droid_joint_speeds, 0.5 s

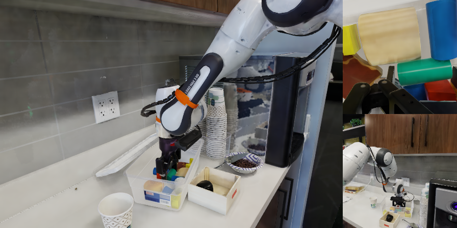R joints -9 42 11 -106 -13 147 -3, 636 33 20, 0 0 -100, -23 97 0, 72. Camera 113 550 488, 67 -69 -29, -72 -69 -3

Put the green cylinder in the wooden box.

[0.00, 0.00, 0.00, 0.00, 0.00, 0.00, 0.01, 0.64]
